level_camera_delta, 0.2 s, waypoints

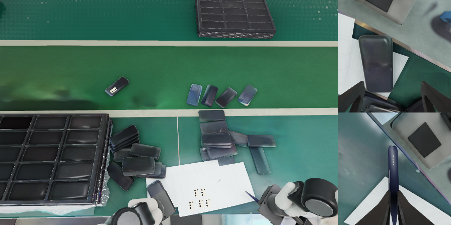R 333 695 0, 0 100 2, -66 1 -75, 8. L -32 657 -17, 0 100 -1, -87 0 -49, 64. Camera 754, 2 89 45, 100 -2 0

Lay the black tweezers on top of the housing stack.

R485503494498501501492 L492498504501500500501
